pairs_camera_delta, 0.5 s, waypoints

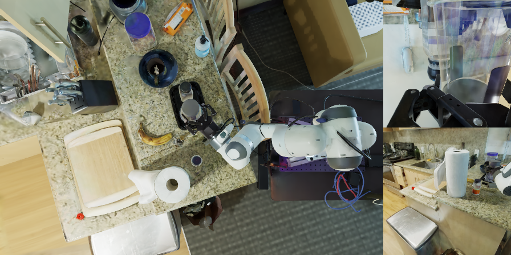R -10 -87 1437, -69 -73 4, -73 68 -7, 82. Camera 1557, 1 -12 -99

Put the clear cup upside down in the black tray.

position x=-1 y=+3 z=+19 rotation rx=-0.9 ry=-0.2 rz=-0.3 grip=-40
